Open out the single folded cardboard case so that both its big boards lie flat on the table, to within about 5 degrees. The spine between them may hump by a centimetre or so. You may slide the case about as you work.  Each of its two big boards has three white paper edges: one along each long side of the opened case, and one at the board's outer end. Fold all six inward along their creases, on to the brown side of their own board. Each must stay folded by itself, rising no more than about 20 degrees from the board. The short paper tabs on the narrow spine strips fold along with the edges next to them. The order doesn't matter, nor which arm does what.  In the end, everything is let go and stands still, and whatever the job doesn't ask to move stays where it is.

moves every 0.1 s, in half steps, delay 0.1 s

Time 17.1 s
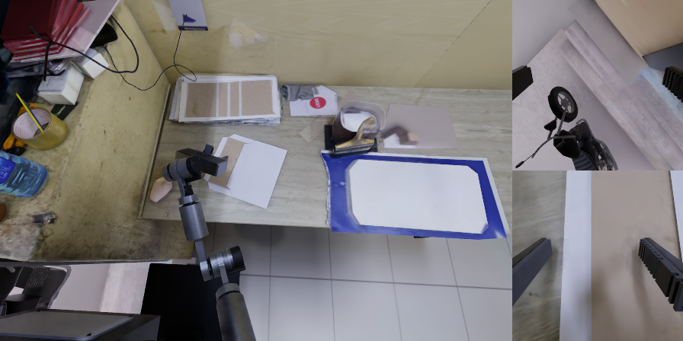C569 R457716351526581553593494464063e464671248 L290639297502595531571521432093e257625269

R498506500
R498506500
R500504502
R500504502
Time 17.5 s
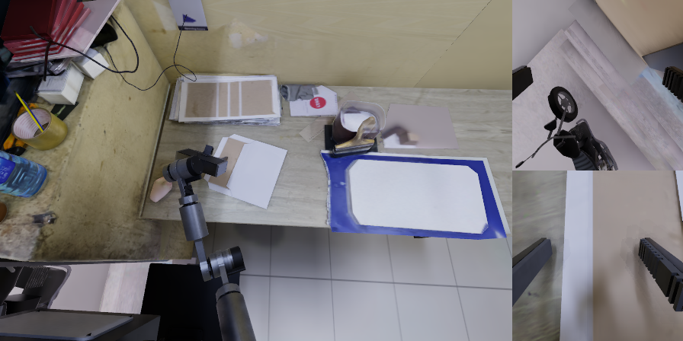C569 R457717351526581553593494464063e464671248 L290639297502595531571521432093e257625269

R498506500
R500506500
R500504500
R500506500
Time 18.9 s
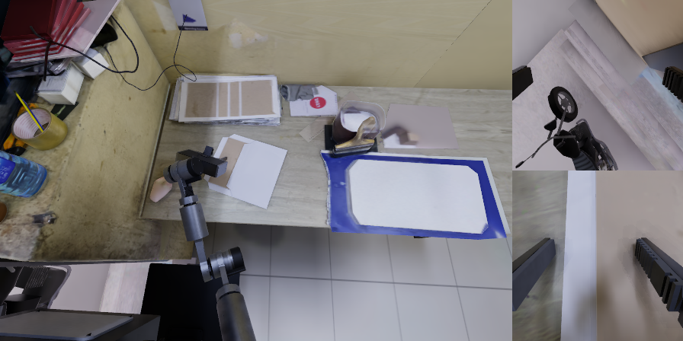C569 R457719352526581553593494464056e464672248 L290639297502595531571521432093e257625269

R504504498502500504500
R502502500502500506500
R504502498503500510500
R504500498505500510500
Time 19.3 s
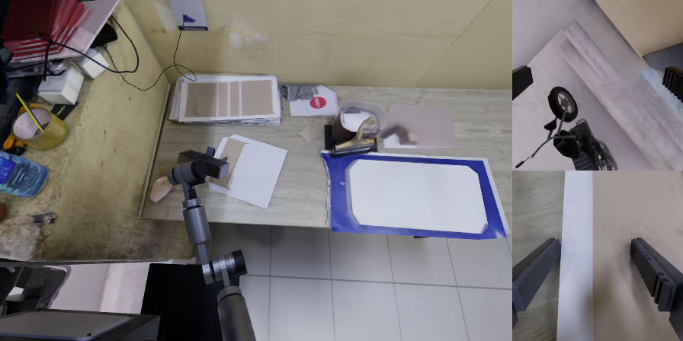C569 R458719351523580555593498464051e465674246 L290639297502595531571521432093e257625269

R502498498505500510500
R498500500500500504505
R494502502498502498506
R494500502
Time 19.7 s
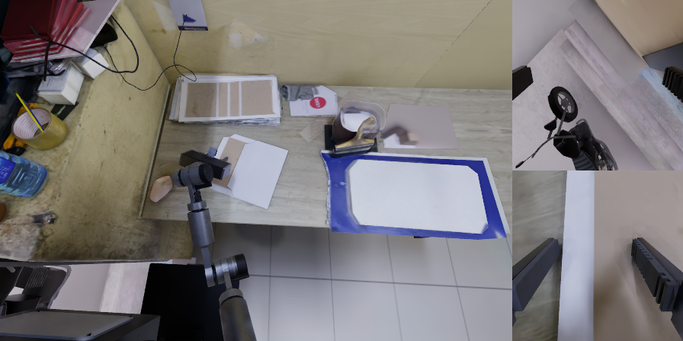C569 R458719351519580556593503464052e466676244 L290639297502595531571521432093e257625269

R498502500498500494500
R498504500495500488500
R502502498498500492491
R504498498500500498491
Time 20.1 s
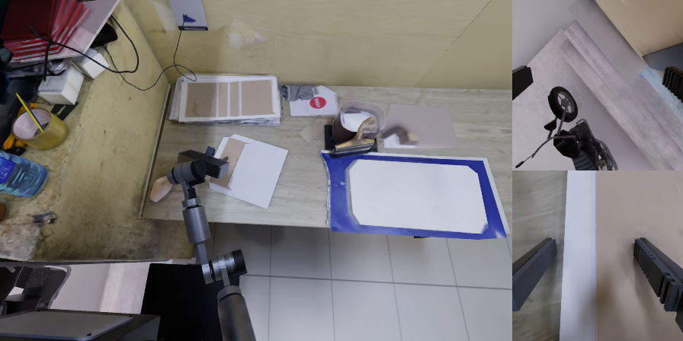C569 R457719352524580555593497464054e465673247 L290639297502595531571521432093e257625269

R506500498498500498495
R504500498
R502500498502500506500
R502500498505500512500
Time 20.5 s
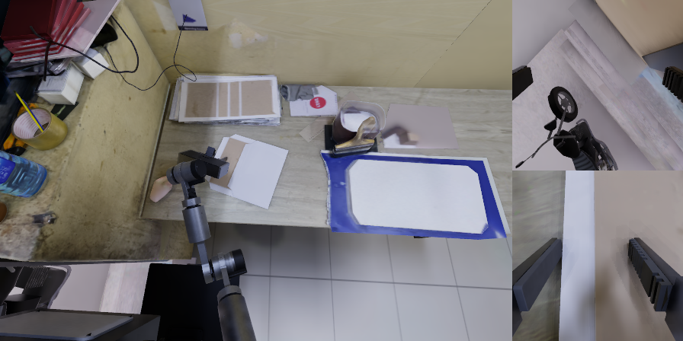C569 R458719351525581554593496463048e465673247 L290639297502595531571521432093e257625269

R504500498507500518500
R504496498507500520500
R506498498505500518492
R506500498505500516492
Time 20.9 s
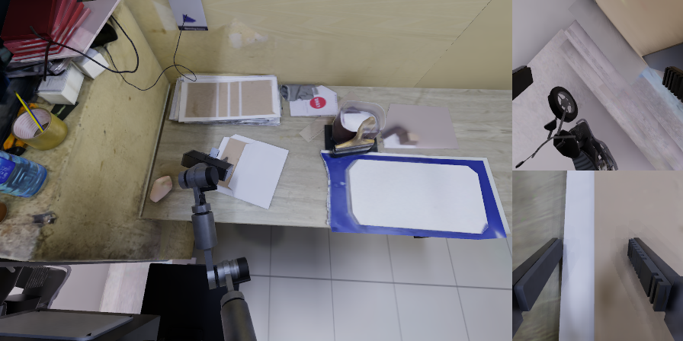C569 R459718351514580558593510464045e467678242 L290639297502595531571521432093e257625269

R504500496505500514500
R502500498504500508500
R504502498502500508495
R504500498503500510495
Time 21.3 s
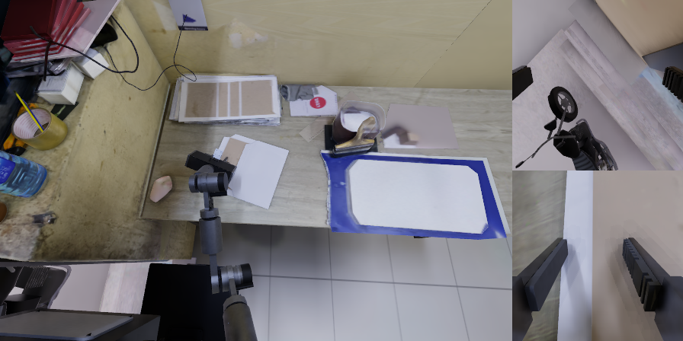C569 R459718351507579561592519465039e469681239 L290639297502595531571521432093e257625269

R504500498503500510500
hold
hold
hold
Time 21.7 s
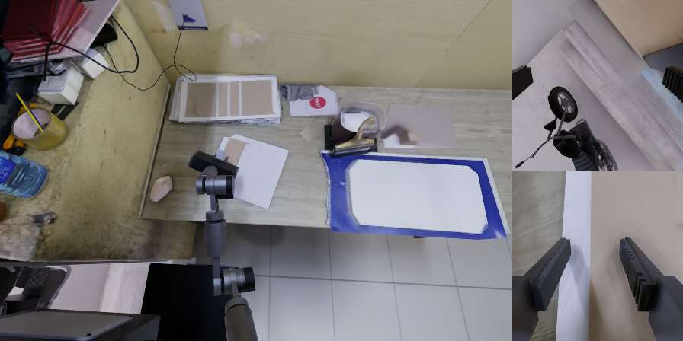C569 R460718351503578563591524466035e470682238 L290639297502595531571521432093e257625269

hold
R496496500498500492512
R494492500493500484512
R496496502493500480518
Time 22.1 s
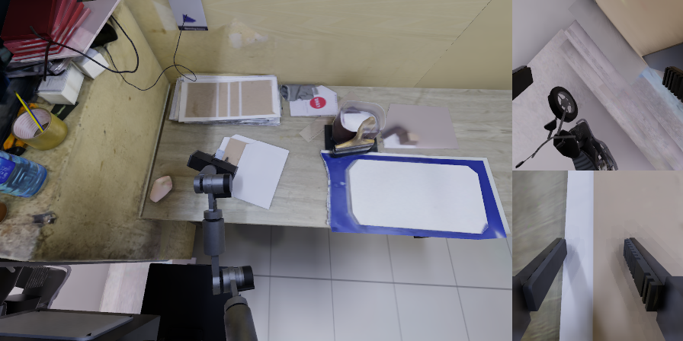C569 R460718351504579562591522465041e470681238 L290639297502595531571521432093e257625269

R496498504495500480513
R498504502493500482505
R498506502493500484500
R498506502495500484500
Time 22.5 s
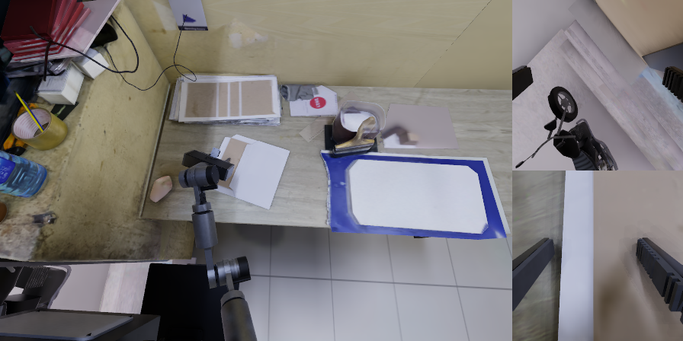C569 R460719351517581556593505464059e467677243 L290639297502595531571521432093e257625269

R498504500497500488500
R500504500
R502504500
R502504500
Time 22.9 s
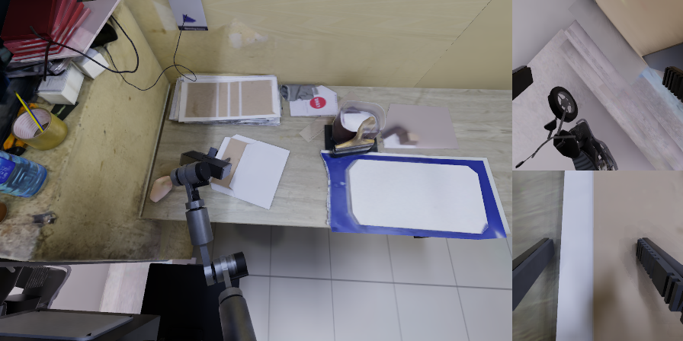C569 R459719351523580555593498464059e466675245 L290639297502595531571521432093e257625269

R502504500500500500493
R504500500500500500493
R504500498500500506494
R500500498503500512500
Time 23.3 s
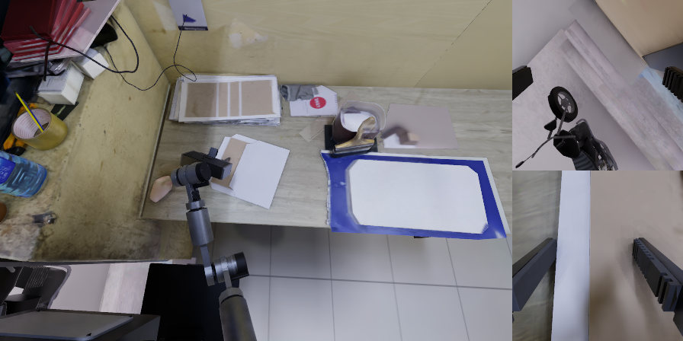C569 R460719351523580555593498464054e466676245 L290639297502595531571521432093e257625269

R502498498505500516495
R502498498507500518495
R504498496507500518494
R506498496507502520495
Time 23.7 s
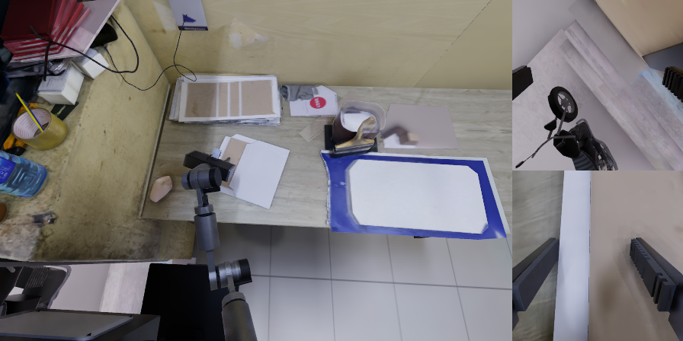C569 R460718351513580559593510465049e468679241 L290639297502595531571521432093e257625269

R504500498505502512500
hold
hold
hold
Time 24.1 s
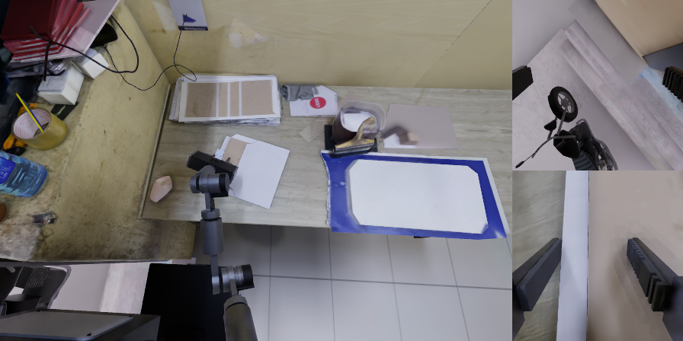C569 R461718351509579561592517465046e470681239 L290639297502595531571521432093e257625269

R502502498500500504495
R504502498500500506495
R504500498502500508493
R504500498502500508495
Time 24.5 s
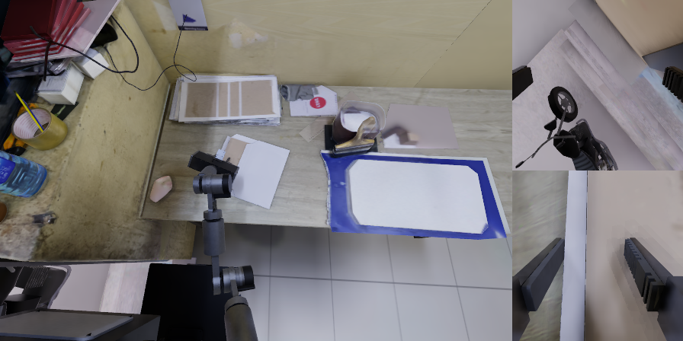C569 R461718350506578562591520465041e470681239 L290639297502595531571521432093e257625269

R500500498496500492500
R496496500491500478500
R494494502490500473500
R492492502490500473500
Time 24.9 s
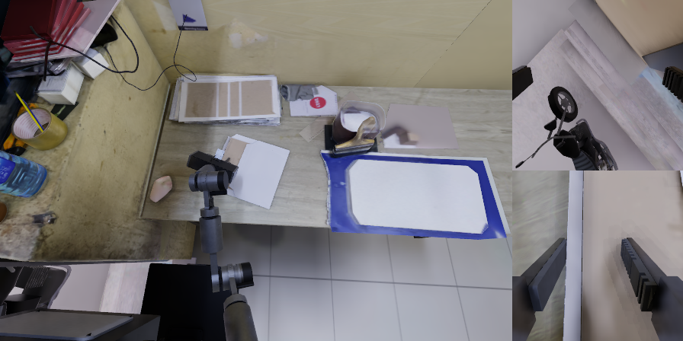C569 R462718350513580558593511464037e469679241 L290639297502595531571521432093e257625269

R492490504490500473494
R492490504491500475494
R492488504490500473495
R494490504490500473500
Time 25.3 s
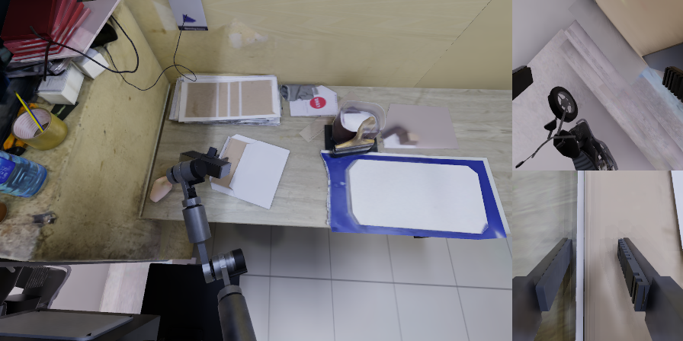C569 R461718350528581552593492463033e465673247 L290639297502595531571521432093e257625269

R494492504493498478482
R496498504493498484483
R498502502495500486492
R496502502495500486500
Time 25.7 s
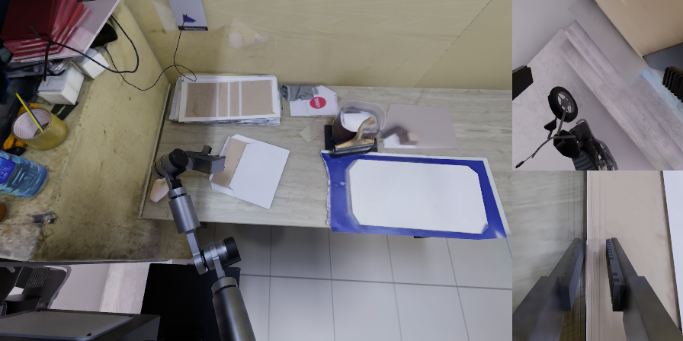C569 R460718350542578546590473465016e461664254 L290639297502595531571521432093e257625269

R496500504495500486500
R496496504498500492500
R496498502500498498485
R498502502500498500485
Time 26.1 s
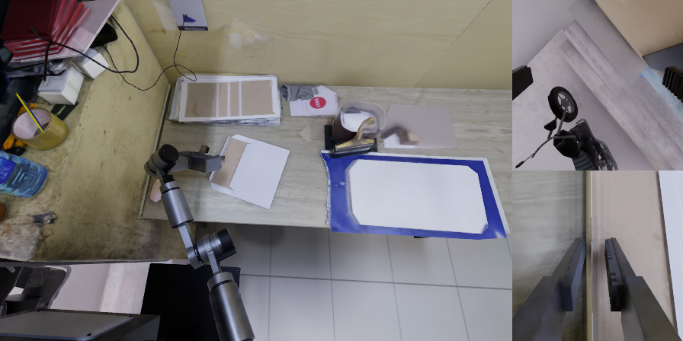C569 R459718350548576544587466465010e459659257 L290639297502595531571521432093e257625269

R500504500500500500495
R500500500
hold
hold
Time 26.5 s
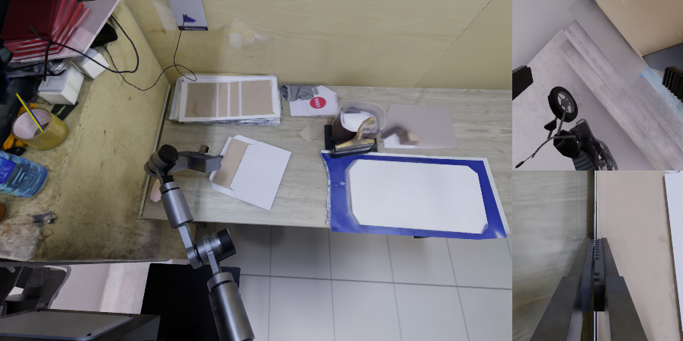C569 R459718350547576544587466465002e459659256 L290639297502595531571521432093e257625269

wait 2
R498492500500500500505
R498484500500498502500
R491482478502494508500
R485484457505490514500
R478494433505488524500
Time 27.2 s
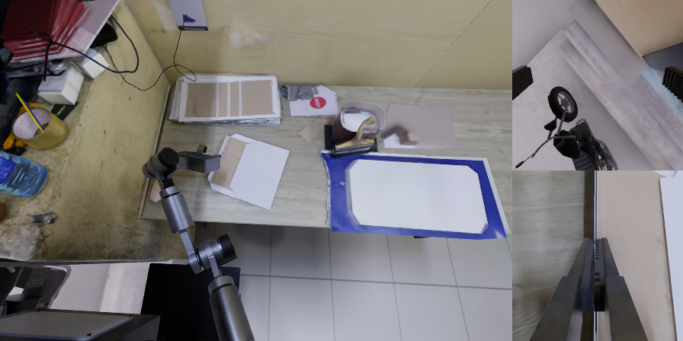C569 R457714348543577547590470469002e459665251 L290639297502595531571521432093e257625269

R475496419508486532500
R475502413508484534500
R475506413508484536500
R475508413506484536500
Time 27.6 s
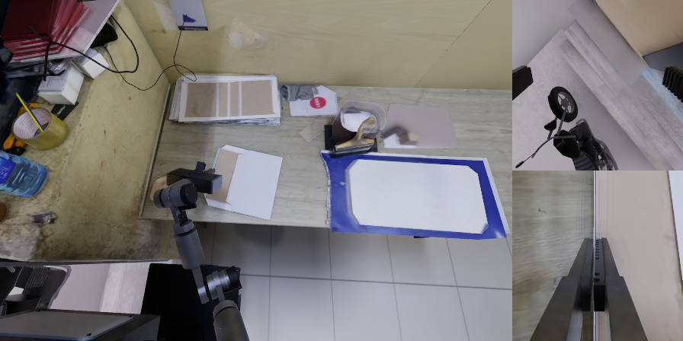C569 R452712332519581556597492479002e462681231 L290639297502595531571521432093e257625269

R477508413506482536500
R480510427504486532500
R484512437502488528500
R490516459501492522500
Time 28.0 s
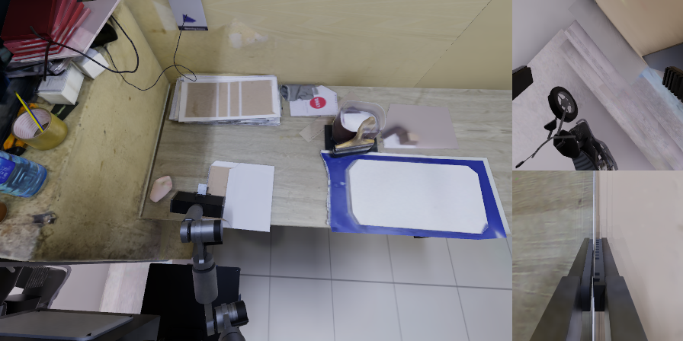C569 R446714315491580559598518491002e466690212 L290639297502595531571521432093e257625269

R495516478501496520500
R499514490501498512500
R502508498500500508500
R502504500
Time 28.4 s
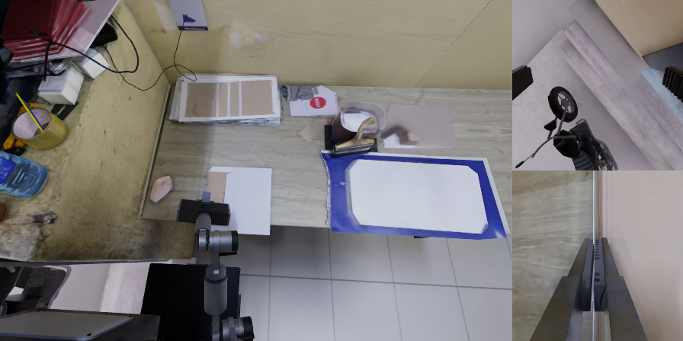C569 R445717310480578560595530494002e469692204 L290639297502595531571521432093e257625269

R500502500
hold
hold
R508504500502500494520
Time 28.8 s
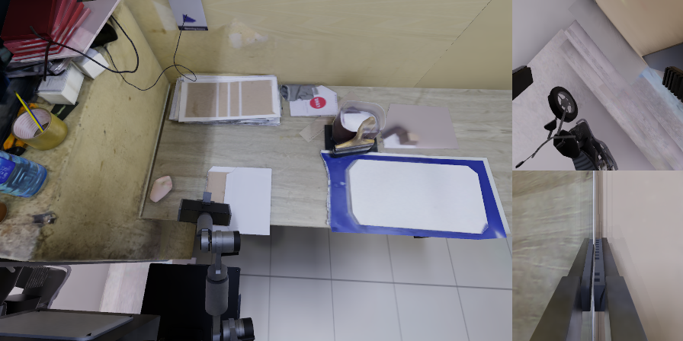C569 R445717311479577560595531494002e470692204 L290639297502595531571521432093e257625269

R514506499501500490520
R514506499499500490512
R512504499500500498511
R512502499500500506511
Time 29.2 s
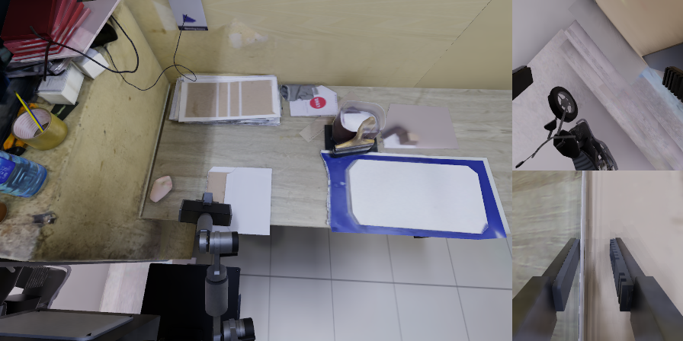C569 R448718310482578560596527494024e470692204 L290639297502595531571521432093e257625269

R512502499500500508505
R512502499500500506500
R506502498
R506504498500502502492
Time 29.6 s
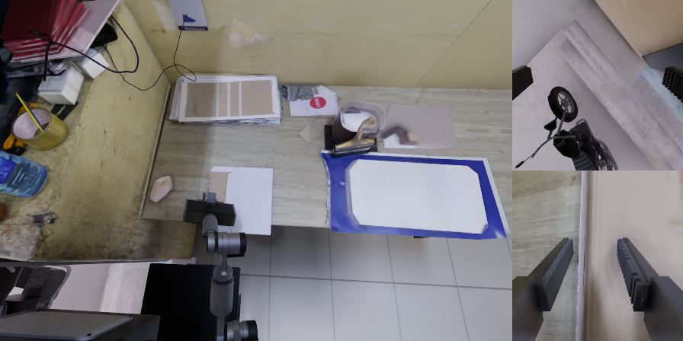C569 R449717311478576561595531495032e472693203 L290639297502595531571521432093e257625269

R508504500500502502492
R508504500
R506504498497500490491
R506506500497500482492
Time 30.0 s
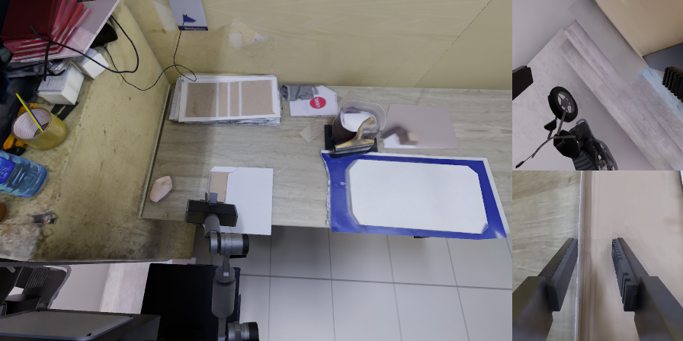C569 R450718311479576561595531494023e473693202 L290639297502595531571521432093e257625269

R506504500499500484500
R502504500499500482500
R502504498499500478500
R502504498497500476500
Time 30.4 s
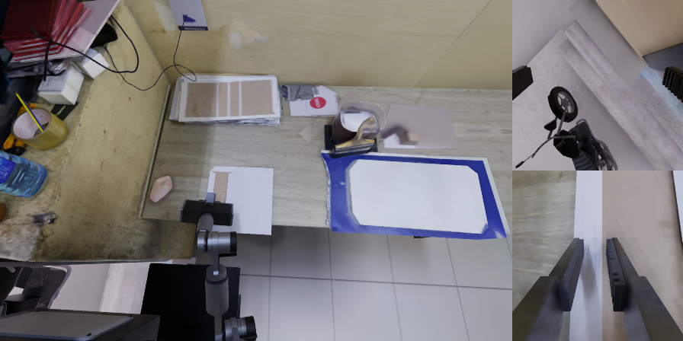C569 R451718311490579561598517494016e471693204 L290639297502595531571521432093e257625269

R500504500497500476500
R500494500499500486500
R500486498
R500490500
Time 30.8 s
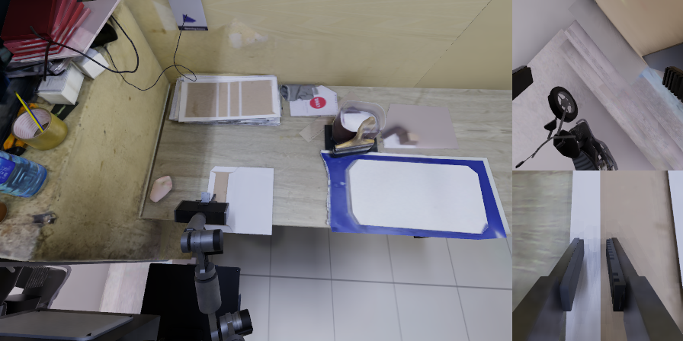C569 R452719310500581559600504494016e468692207 L290639297502595531571521432093e257625269

hold
hold
hold
R506498492488500501493
R513494483476500499493
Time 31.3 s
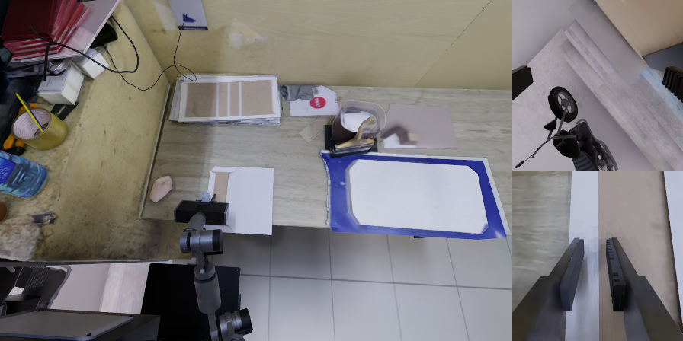C569 R452718310501582557600504493015e468691209 L290639297502595531571521432093e257625269

R517488479466500498493
R521488475458500498500
R522490473456500499493
R522494473454500499500
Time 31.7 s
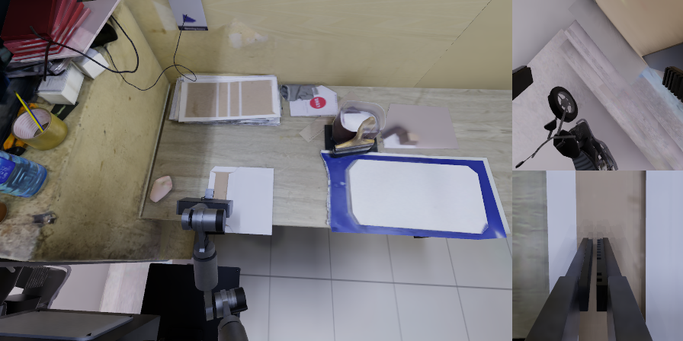C569 R456717304502594533600501492002e465686224 L290639297502595531571521432093e257625269

R521498477458500500500
R519500481464500500500
R513498487478500499500
R510498491486500499500
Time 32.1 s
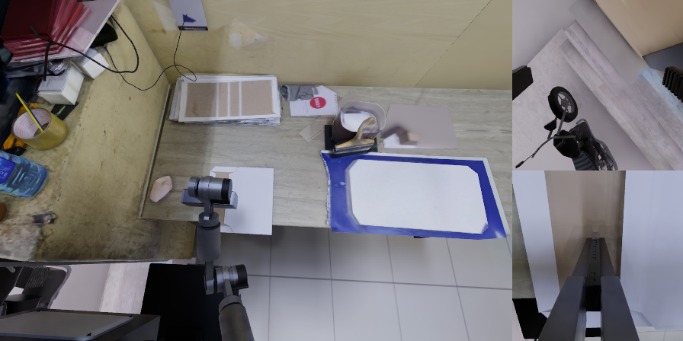C569 R460717299502600506600498493000e466679239 L290639297502595531571521432093e257625269

R504500496494500498500
hold
hold
hold
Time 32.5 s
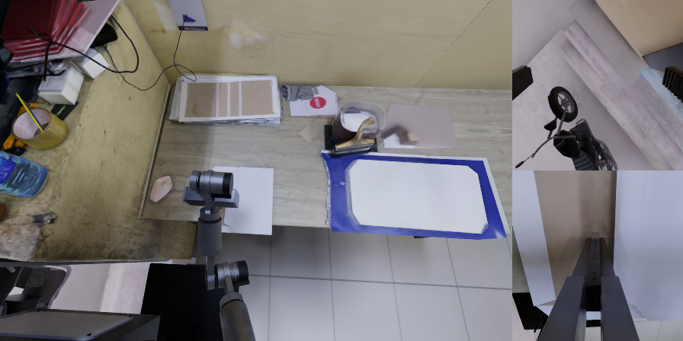C569 R461717298503600500600497493000e466677242 L290639297502595531571521432093e257625269

R502504500498498500514
R502506500498498502506
R500506500
R500506498
R500504498
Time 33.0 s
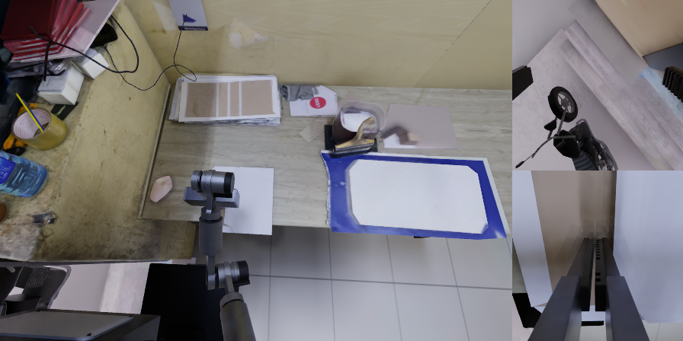C569 R461718298502600499600498493003e467677242 L290639297502595531571521432093e257625269

R502504500
R502506500
R500506498
R500504498
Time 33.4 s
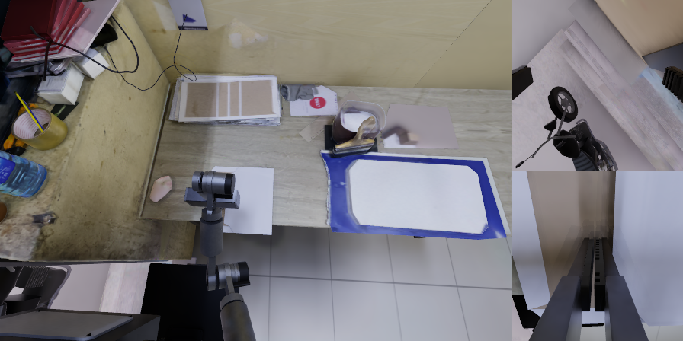C569 R462719298502600499600498493002e467678241 L290639297502595531571521432093e257625269

R500504500
R500506500
R500506500
R500506500
